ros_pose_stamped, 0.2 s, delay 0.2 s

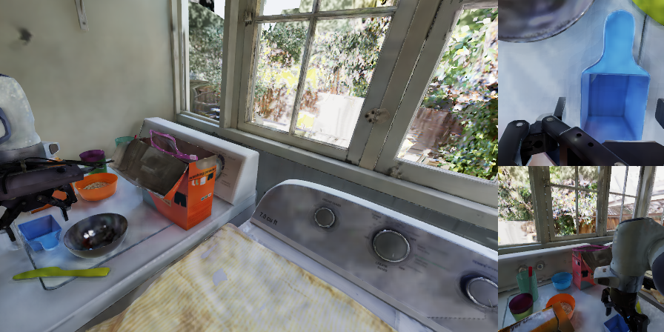R 220 220 41, 0 0 -100, -99 -14 0, 88. Camera 248 -375 430, 70 59 -40, 67 -73 12
pose: {position: {x: 0.2197, y: 0.2201, z: 0.0410}, orientation: {x: -0.756, y: 0.654, z: 0.001, w: 0.001}}
gripper: {position: 0.0878}

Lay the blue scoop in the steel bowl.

pose: {position: {x: 0.2188, y: 0.2235, z: 0.0369}, orientation: {x: -0.759, y: 0.651, z: -0.003, w: 0.000}}
gripper: {position: 0.0447}
